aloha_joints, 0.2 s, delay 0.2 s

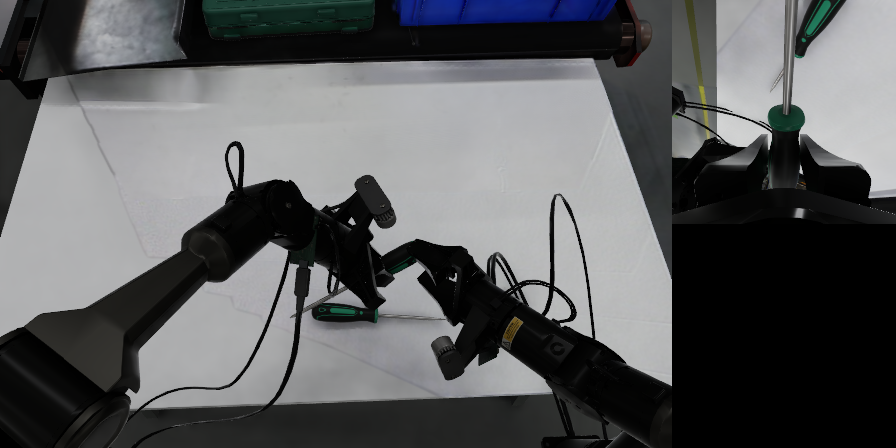R joints 35 70 -16 -14 -25 -82, 254 -86 184, 70 60 -39, -25 -30 -92, 65. L joints -35 99 -69 -43 50 54, 257 -28 163, -2 -59 -81, 90 35 -28, 29. Camera 26 31 790, 44 0 -90, -3 -100 -1
[-0.619, 1.735, -1.196, -0.757, 0.870, 0.937, 0.34, 0.605, 1.213, -0.278, -0.239, -0.428, -1.436, 0.76]

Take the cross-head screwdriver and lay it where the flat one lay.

[-0.565, 1.768, -1.217, -0.608, 0.847, 0.711, 0.00, 0.648, 1.319, -0.495, -0.160, -0.068, -1.249, 0.77]
